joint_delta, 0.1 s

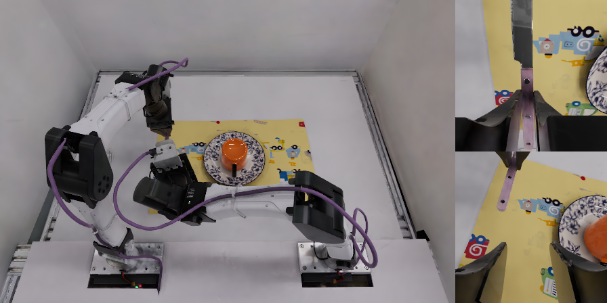R joints 79 117 88 -14 60 32, 226 153 167, 92 20 -34, 25 -96 12, 44. L joints -14 105 88 -56 -3 -19, 366 206 133, 29 -2 -96, 9 -100 5, 12. Camera -111 12 851, 49 0 -87, 0 -100 0

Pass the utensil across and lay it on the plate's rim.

R496507517530518496501 L468445496454467418488
